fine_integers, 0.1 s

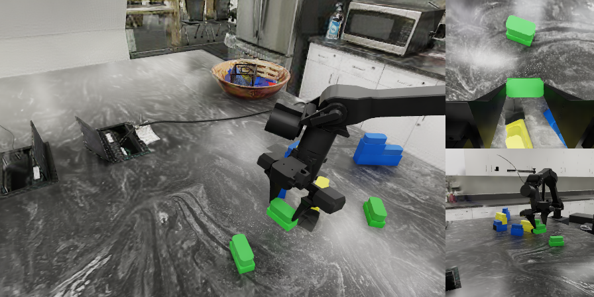R 475 165 64, 10 34 -93, 95 -32 -1, 54. Camera 386 575 494, 43 -69 -58, -84 -55 4
47517,16489,6446,-23461,-16879,-4196,5384

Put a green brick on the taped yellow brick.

47067,16422,7695,-24599,-15588,-4174,1265
